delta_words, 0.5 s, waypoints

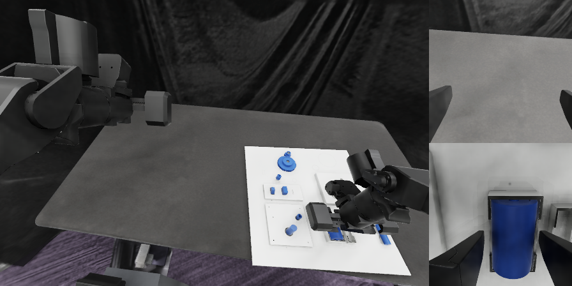R 320 518 141, 0 100 0, 100 0 -5, 43. L -168 263 328, 10 62 78, 99 -2 -11, 86. Camera 553, 0 77 64, 100 0 0

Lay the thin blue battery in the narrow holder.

R right 2 up 29 away 1 tipaway 0 close 18 L tipaway 0
